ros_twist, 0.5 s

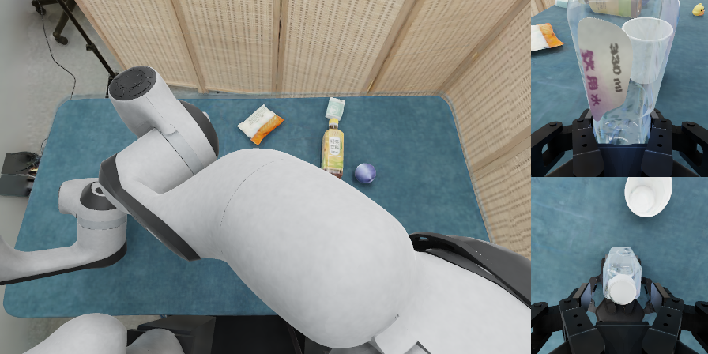R 440 213 190, 0 1 -100, -92 -39 0, 61. L 437 216 46, 30 -80 -52, -93 -36 0, 44. Camera 188 1 843, 37 3 -93, 10 -100 1

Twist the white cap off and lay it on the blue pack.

right_twist: {linear: {x: 0.001, y: 0.001, z: -0.004}, angular: {x: 0.00, y: 0.00, z: 0.00}}
right_gripper: {position: 0.061}
left_twist: {linear: {x: 0.000, y: 0.000, z: 0.000}, angular: {x: 0.00, y: 0.00, z: 0.00}}
left_gripper: {position: 0.005}
